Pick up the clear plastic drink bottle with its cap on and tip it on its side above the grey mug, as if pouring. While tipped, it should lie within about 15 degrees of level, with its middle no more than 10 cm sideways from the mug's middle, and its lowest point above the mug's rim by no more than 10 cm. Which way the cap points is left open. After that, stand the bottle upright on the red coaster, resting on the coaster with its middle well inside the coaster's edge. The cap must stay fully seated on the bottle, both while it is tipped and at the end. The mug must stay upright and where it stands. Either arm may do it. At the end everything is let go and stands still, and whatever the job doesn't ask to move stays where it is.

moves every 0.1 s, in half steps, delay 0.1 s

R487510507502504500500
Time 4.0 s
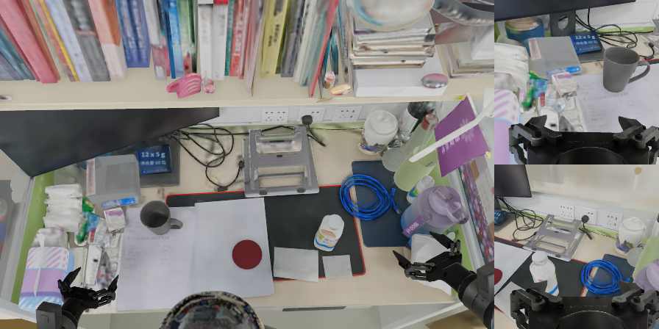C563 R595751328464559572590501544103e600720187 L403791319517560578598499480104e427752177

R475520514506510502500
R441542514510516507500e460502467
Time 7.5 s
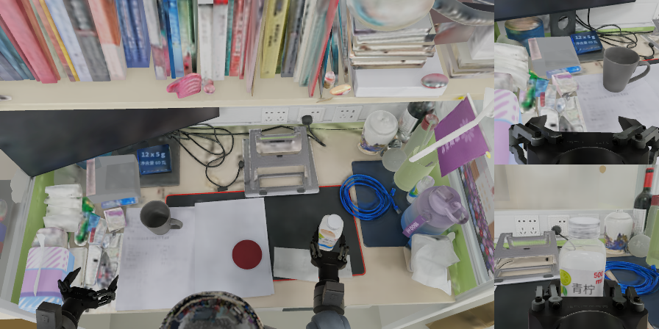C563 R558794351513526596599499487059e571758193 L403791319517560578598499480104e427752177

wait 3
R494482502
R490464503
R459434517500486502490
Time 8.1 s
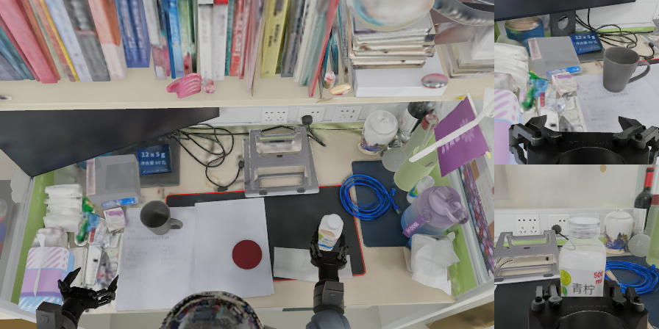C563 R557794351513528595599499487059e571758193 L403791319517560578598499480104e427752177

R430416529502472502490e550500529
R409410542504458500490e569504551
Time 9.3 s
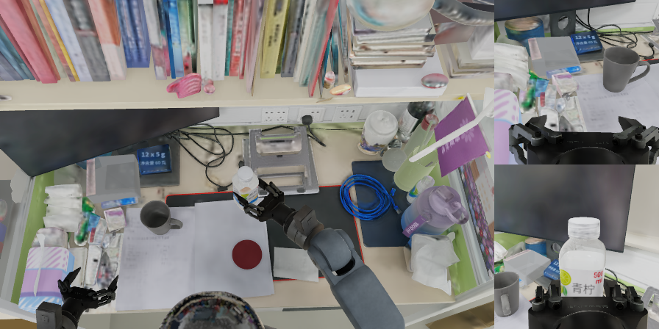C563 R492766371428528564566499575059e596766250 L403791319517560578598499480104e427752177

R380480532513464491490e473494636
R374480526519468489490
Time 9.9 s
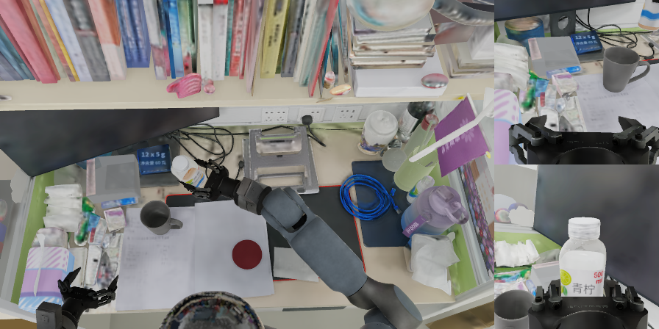C563 R453762378415528545540477589059e581767285 L403791319517560578598499480104e427752177

R402490495519494491490
R436496494510496495490
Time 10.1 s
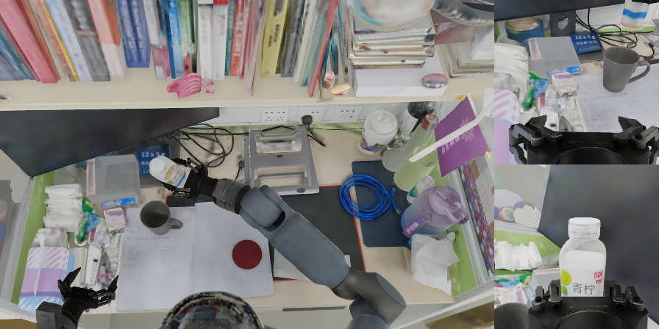C563 R441761378415528545536469588059e574767291 L403791319517560578598499480104e427752177

R460494495506498498490
R486498501
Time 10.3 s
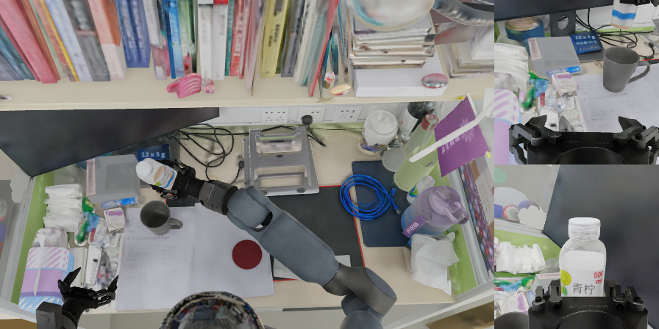C563 R435761377415528545534465587059e570767293 L403791319517560578598499480104e427752177

R494496498
R500494502
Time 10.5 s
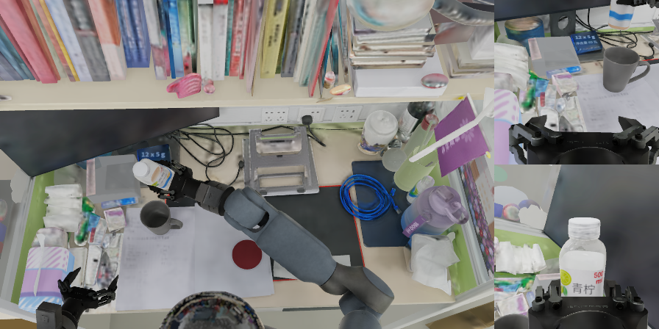C563 R434761376415528545534465587059e569767294 L403791319517560578598499480104e427752177

R500494502
R500494502
R500494500
R500494500
R500496500
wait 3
R500502498512496495490
R500508498525492490490
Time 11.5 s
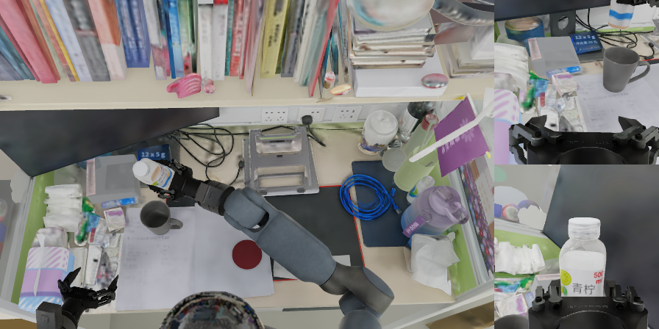C563 R434761377415527545534463586059e570767294 L403791319517560578598499480104e427752177

R499520492543486481490
R499530490558482474490
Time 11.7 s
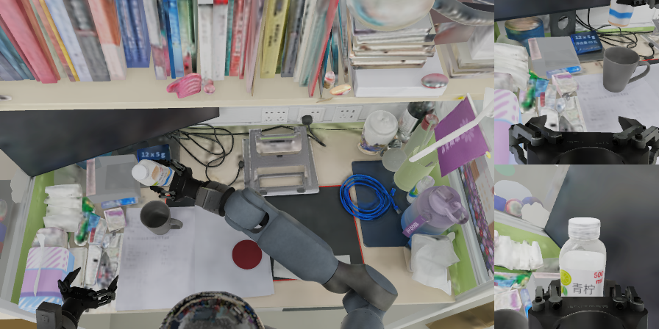C563 R434761377415525545529450582059e572765295 L403791319517560578598499480104e427752177

R501536490566482468490
R501536490570482469490
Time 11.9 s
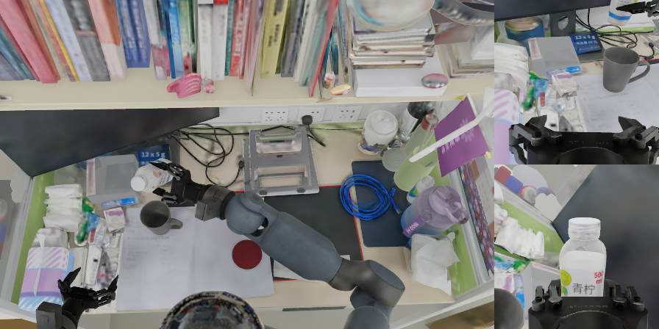C563 R434763376414523546518430569059e576762297 L403791319517560578598499480104e427752177

R499534488570482469490
R501534490568484469490
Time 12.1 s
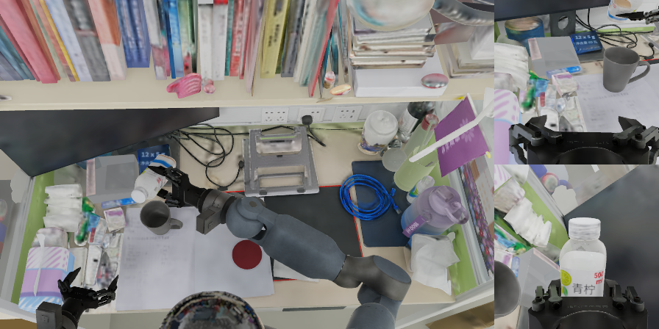C563 R433766374414520546505412548059e579759299 L403791319517560578598499480104e427752177

R501526492558486474490e512488507
R502522494548490477490e506494502
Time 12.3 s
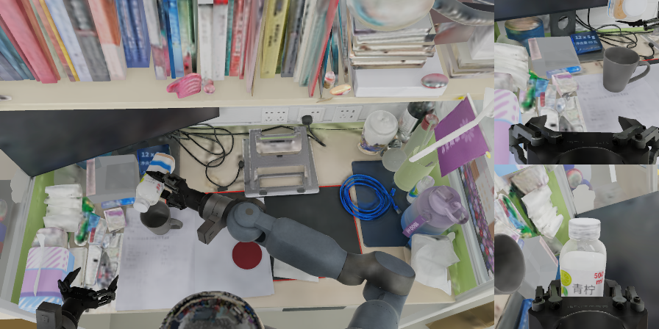C563 R433768373413518546493403524059e581756301 L403791319517560578598499480104e427752177

R502516498529494486490
R500512498515496491490
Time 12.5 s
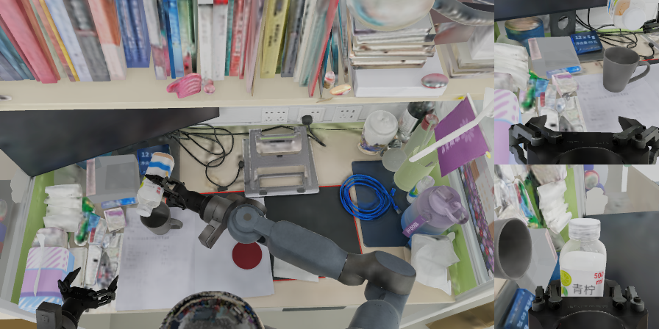C563 R433769373413517546485401509059e581756301 L403791319517560578598499480104e427752177

R502506502508500497490
R504506502
